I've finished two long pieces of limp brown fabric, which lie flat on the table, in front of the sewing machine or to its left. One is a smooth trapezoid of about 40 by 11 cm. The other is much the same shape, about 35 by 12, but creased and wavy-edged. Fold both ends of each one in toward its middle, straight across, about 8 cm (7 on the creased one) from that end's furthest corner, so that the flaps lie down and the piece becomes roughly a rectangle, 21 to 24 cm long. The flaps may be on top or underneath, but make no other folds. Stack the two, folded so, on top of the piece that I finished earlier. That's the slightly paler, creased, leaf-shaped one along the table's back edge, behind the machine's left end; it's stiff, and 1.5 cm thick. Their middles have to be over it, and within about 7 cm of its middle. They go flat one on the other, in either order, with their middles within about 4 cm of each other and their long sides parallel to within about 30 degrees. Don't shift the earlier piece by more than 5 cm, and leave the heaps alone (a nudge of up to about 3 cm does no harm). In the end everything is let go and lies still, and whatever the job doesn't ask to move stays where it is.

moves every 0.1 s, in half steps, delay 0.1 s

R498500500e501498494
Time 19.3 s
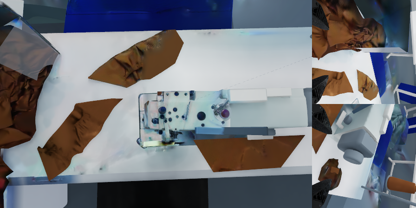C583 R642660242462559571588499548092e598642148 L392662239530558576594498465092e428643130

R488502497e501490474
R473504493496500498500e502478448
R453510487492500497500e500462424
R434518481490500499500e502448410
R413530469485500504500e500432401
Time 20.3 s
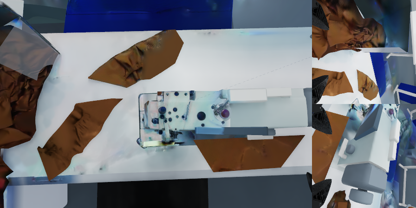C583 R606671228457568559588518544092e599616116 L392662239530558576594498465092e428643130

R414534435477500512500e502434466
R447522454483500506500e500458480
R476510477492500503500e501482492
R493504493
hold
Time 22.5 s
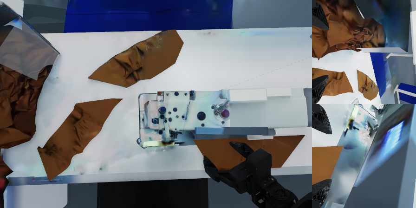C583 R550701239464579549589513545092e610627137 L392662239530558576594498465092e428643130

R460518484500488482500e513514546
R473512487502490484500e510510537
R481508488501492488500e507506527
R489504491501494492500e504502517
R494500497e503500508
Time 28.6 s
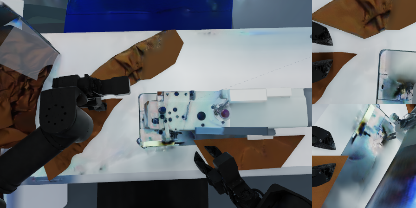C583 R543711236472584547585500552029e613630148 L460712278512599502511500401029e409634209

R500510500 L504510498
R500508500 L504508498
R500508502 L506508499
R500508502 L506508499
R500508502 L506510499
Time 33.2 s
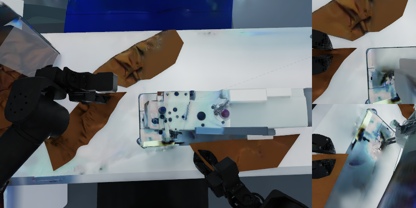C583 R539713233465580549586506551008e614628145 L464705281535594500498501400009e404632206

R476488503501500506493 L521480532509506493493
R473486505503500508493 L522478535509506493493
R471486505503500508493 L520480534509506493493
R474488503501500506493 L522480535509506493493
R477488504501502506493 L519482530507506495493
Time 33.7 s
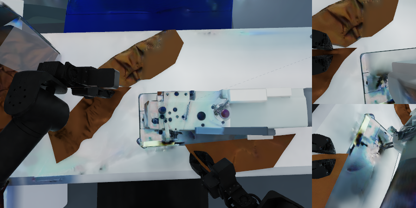C583 R535712232463579548585509552008e612629144 L469703285540592501493505400009e406632208

R477488506503502506493 L519482530508504497493
R475488505501500506493 L521484532508504497493
R474490503 L525488531508506497493
R475490505501500506493 L523488533508506497493
R473488505503502506493 L523488533510506497493
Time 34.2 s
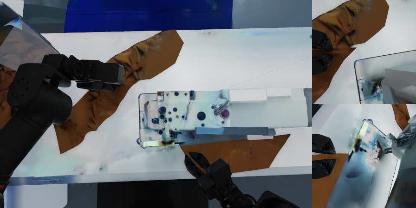C583 R531712231460579547585513551008e610631144 L474702291543590503488509401008e410632212

R475488505503502506493 L522486535510506497493
R473488505501500506493 L523486533508506497493
R475490505 L523488533508504497493
R473490505501500506493 L521490532510504497493
R474490503501500506493 L523490531510506499493
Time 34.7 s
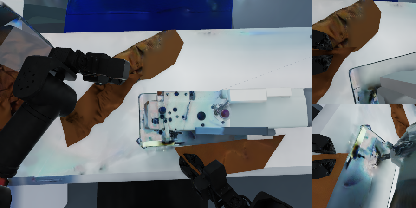C583 R526712230457578546584516551008e608633144 L479701297545589507484515402008e413631215

R475490505501500506493 L523490533510506499493
R473488505 L525490533510504497493
R473488505499500506493 L523490531510504497493
R473488505 L523490531508506499493
R475488507501502506493 L523490533510506499493
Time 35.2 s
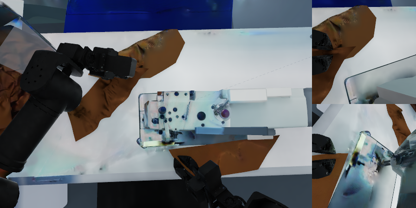C583 R522712229455578544584519551008e606634144 L484701302546588510481521404008e417631218

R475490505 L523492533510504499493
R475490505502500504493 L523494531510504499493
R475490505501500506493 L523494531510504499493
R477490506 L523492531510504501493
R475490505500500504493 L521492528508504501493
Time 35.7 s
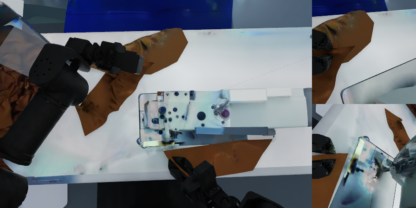C583 R517712227453577543583522551008e604637144 L489702308546588514477527406009e422630222

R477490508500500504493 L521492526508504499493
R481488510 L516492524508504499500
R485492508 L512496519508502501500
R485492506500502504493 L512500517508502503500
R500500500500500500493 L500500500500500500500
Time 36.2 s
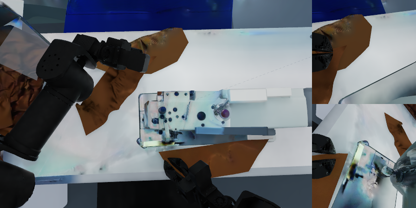C583 R513712226452577542583524551008e602638144 L492703312546587516475531408000e426630224

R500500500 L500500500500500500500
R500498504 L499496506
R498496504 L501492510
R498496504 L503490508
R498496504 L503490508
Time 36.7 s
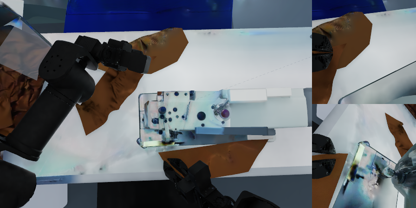C583 R513713226452577541583524551008e602638144 L492705311546588515474530408000e426630224

R498496504500502502521 L503490508502500500528
R498496504500502502521 L503490508502500500528
R500498504500500500517 L503492506502500498524
R501498506502500500507 L500496504502500498510
R503498506 L500498504
R503498506
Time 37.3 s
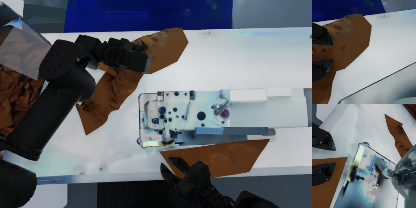C583 R513713226451577541582525551026e602638144 L493704312546587516474531408027e426630224

hold
hold
R500494502
R500490502
R500486502
R496484502
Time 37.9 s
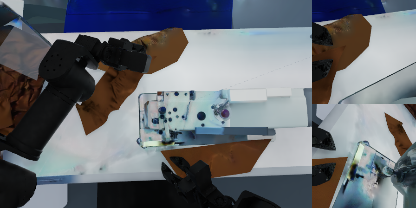C583 R514712226452577541583525551027e602638144 L493704312546587517474531408028e426630224

R496484502
R496486500
R496486502
R496486502
R496484502
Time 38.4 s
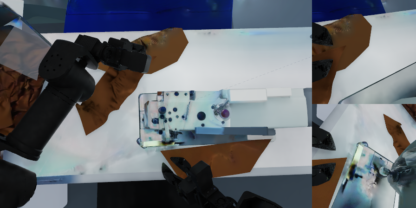C583 R514710226452577541583524551027e602638144 L493704312546587517474531408028e426630224

R496484502
R494486501
R496486502
R496486502
R496484502
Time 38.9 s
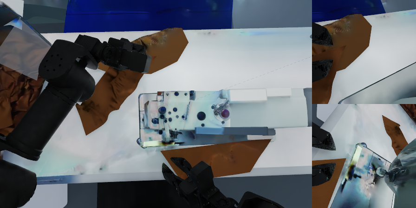C583 R514708226452577541583524551027e602638144 L493704312546587517474531408028e426630224

R494488501
R494492501
R494494501
R494494501
R496494502
R496494502
R496494502
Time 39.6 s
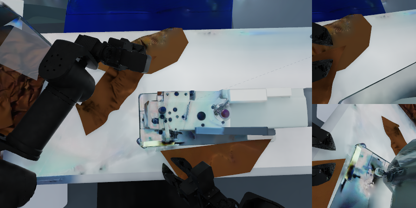C583 R514707226452577541583524551027e602638144 L493704312546587517474531408028e426630224

R496496502
hold
hold
L502498500e500500500
L510496501500498496500e498504496
L520492502503494488500e495508491
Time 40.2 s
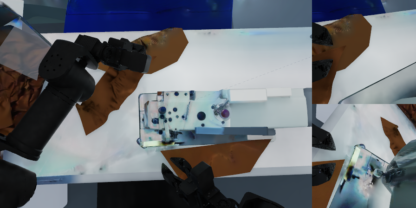C583 R513706226451577541583525551027e602638144 L493704312547587517475531408028e426630223

L532488501504492482500e491512487
L536486502505490476500e492514483
L538480506507486473500e488518479
L538476506507482469500e487520474
L538470506506478466500e485522470
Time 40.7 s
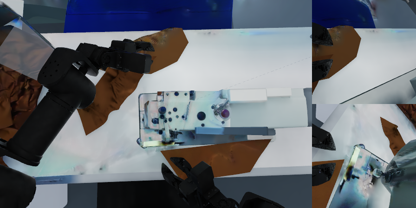C583 R513706226451577541583525551027e602638144 L502699314561575527491540409028e425633220

L531464509506474464500e485522466
L523458512506470460500e484524464
L513456513504466460500e482524460
L497458514500464460500e482524458
L484458514500460460500e483522454
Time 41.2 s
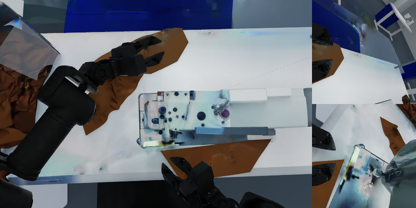C583 R513706226451577542583525551027e602638144 L508688318572549549530541414028e421639211

L466464515498456462500e481522452
L453472509494454463500e479520450
L439478504492452465500e479518448
L428490496487450468500e478516445
L419504487485450472500e478514443
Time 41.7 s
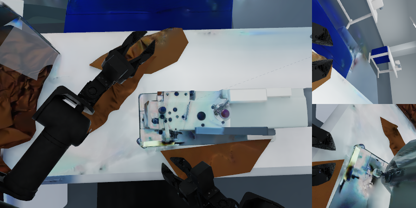C583 R513706226451577542583525551027e602638144 L496679322558528576574521436028e416643199

L412514479483450474500e480512444
L409526466478450478500e478508443
L411536452474452481500e478506443
L414540441474456483500e480502444
L417546431471458487500e480500446
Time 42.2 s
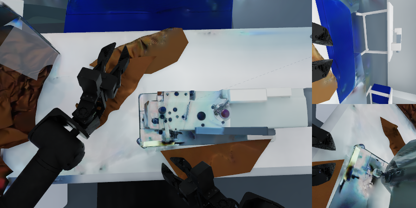C583 R513706226451577542583525551027e602638144 L473684315525535590597494475028e411646186

L422550419469460491500e479498448
L433548410469464493500e481496450
L440546403468468495500e481494452
L448542400468472497500e483492454
L454536399468476499500e484490458
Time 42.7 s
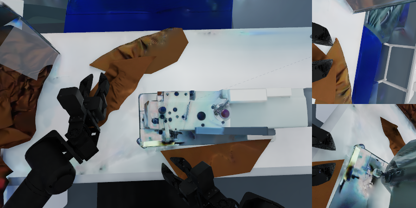C583 R513706226451577542583525551027e602638144 L453698291496561579598485516028e406645172

L462532399468480501500e484490462
L466526402472482503500e485490466
L473518409474486503500e487490468
L479514415476488501500e489490473
L482508428480490502500e490490477
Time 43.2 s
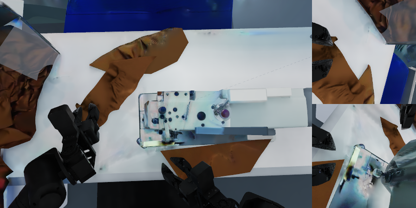C583 R513706226451577542583525551027e602638144 L445704269484578561594493534028e403643164

L487506436482494502500e492492481
L491502449486496502500e494492485
L494500463490498503500e495494489
L498500478e497496494
L501500492e498498496
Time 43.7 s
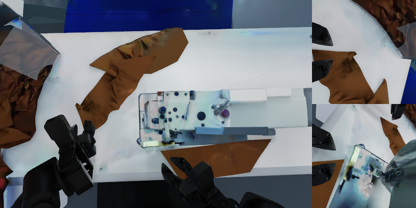C583 R513706226451577542583525551027e602638144 L441706256479585549592500539028e401641160

hold
hold
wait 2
L502506498
L502512498
L500516498
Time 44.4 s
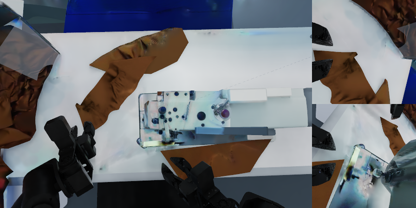C583 R513706226451577542583525551027e602638144 L441706256479585549592500539028e401641160

L502516496
L502514496
L504514496
L502514498
L502512498
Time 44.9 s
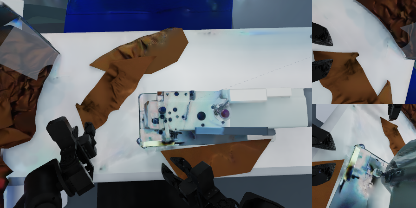C583 R513706226451577542583525551027e602638144 L441709256479585549592500539028e402641159

L502510498
L504510498
L504512498
L502510498
L502510498
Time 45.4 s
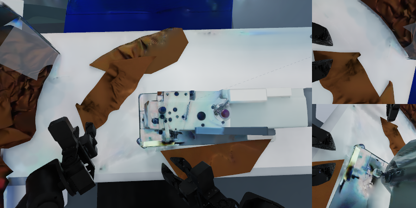C583 R513706226451577541583525551027e602638144 L441711255479585549592500539028e402642159

L502510498e511506491
L504512498e513508491
L502510498
L500510500
L500508498
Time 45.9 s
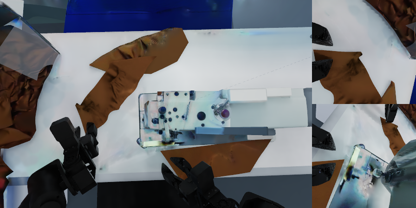C583 R513706226451577541583525551027e602638144 L442713255479585549592500539028e404643158

L500506498
L500504498
L500504498
L500504498
L500504498
L500504498
L500504498
L500504498
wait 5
L500502498498502500472
L500502498498502500472
L496504496500502502480
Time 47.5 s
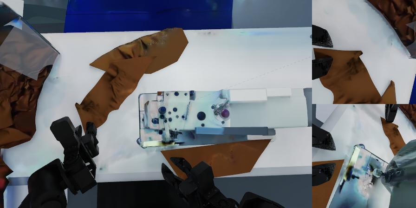C583 R513706226451577541583525551027e602638144 L442713256480585549592499539015e404643158

L499506492498502500492
L501506492498500500492
L501504494498500500492
L501504494
L501504494
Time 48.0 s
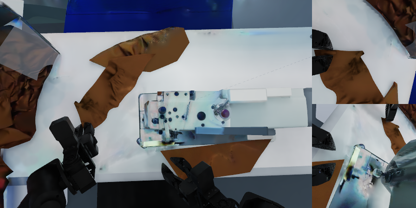C583 R513706226451577541583525551027e602638144 L442713256480584550592499539009e403642159

L500504496
L500504496
L501504494
L500504496
L500504496
L500504496
L500504496
L500504496
L500504496
L500504496
L500504496
L492500503496506500493
L485496510492512499493
L480494516492512499493
L476492520494510501493
L478490520496510502493
L482490518498508500493
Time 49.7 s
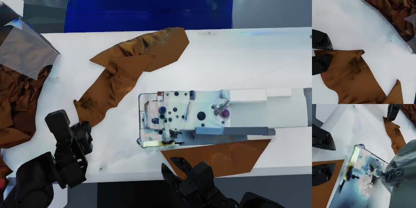C583 R513706226451577541583525551027e602638144 L439713258486588545596500529009e399640163

L484492518500506500493
L486494519502506502493
L486494519502506502493
L488496517502506502493
L488496515502506500493
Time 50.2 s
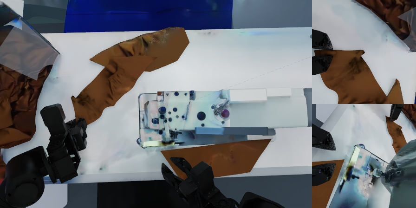C583 R513706226451577541583525551027e602638144 L436713261488588545597501524009e396637166

L491496513
L489494513502504502493
L493496511
L493496513502504500493
L495496512502506500493
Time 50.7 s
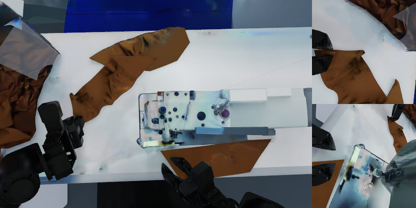C583 R513706226451577541583525551027e602638144 L435713263489588546598501521009e395636168

L491494511
L491494511500504502493
L493496513500504502493
L493496513502504500493
L495496512502506500493
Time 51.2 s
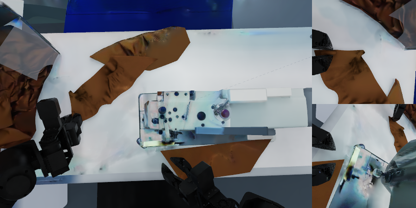C583 R513706226451577541583525551027e602638144 L433713265491588546598502517009e393635170

L493496509
L493496509
L495496508
L497496506
L498496504
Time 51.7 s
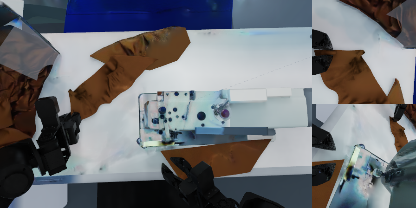C583 R513706226451577541583525551027e602638144 L432713266491588546599502515009e393634170

L498496504
L500494504
L500496504
L500496504
L500496502
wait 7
R500498500e500502504
R496494504500496500500e505502513
R491486507500492502500e513504530
R487476513500488504500e522502543
R486468517499486506500e526498555
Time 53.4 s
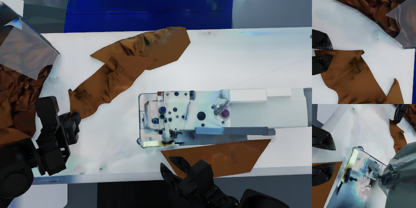C583 R512704227449577539580527553027e604638148 L432712266491588547599502515009e392634170

R486460519499482506500e531494566
R490456517500480504500e536488574
R494450515500478502500e540480581
R502446514500476502500e543470585
R511442511498476500500e543460585
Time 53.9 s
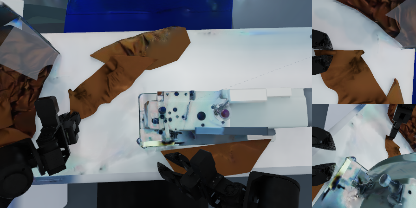C583 R509694229439575527569532565027e612635165 L432712266491588547599502515009e392634170

R521438506496476498500e543450585
R530434505496478496500e544438579
R536430502497480494500e543428573
R543426496495480491500e539422565
R549422495495482491500e537416552
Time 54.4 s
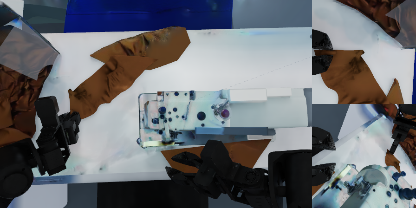C583 R514677228437577510555535576027e623621184 L432712266491588547599502515009e392634170

R551420493495486491500e534412538
R552418487493490491500e531412525
R548416481493492491500e527414513
R546418483495496493500e524416503
R540420480494496495500e521422490
